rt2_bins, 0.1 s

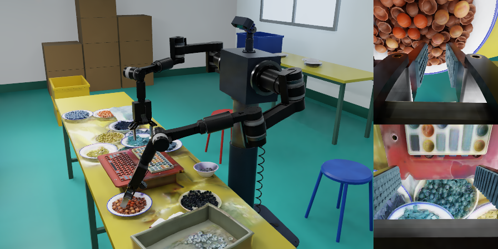R 530 -145 144, 0 -1 -100, 99 12 0, 83. L 723 300 50, 41 -16 -90, 37 93 0, 23. Camera 945 1677 899, -32 -88 -34, -94 34 0

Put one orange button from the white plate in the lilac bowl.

0 128 128 128 128 128 128 0 128 128 127 128 128 128 188
